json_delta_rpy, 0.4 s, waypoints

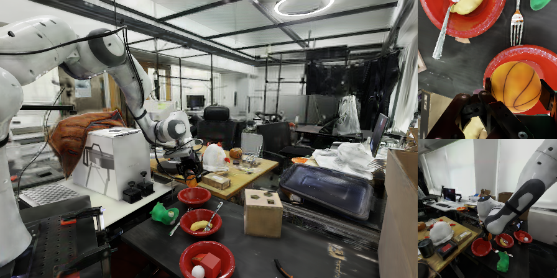R 636 234 151, 10 -21 -97, -47 85 -23, 61. Camera 164 -563 564, 57 80 -21, 82 -58 1

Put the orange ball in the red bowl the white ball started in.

{"arm": {"position": {"x": 53.6, "y": 23.1, "z": -55.5}, "rotation": {"roll": 1.7, "pitch": 0.6, "yaw": 0.3}, "grip": 0.24}}
